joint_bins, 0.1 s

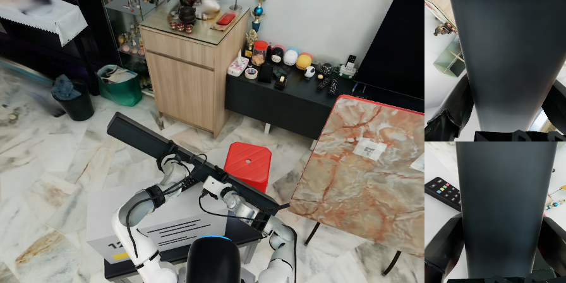R joints -57 -28 56 3 28 35 -7, 418 43 484, 78 53 -33, 60 -50 62, 66. L joints -119 60 -113 -4 12 41 -57, 423 212 620, 80 39 -46, -60 52 -61, 66. Camera -144 6 1383, 63 4 -77, 8 -100 1

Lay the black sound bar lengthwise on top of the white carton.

117 131 132 131 130 136 138 83 130 138 129 128 122 124 128 86
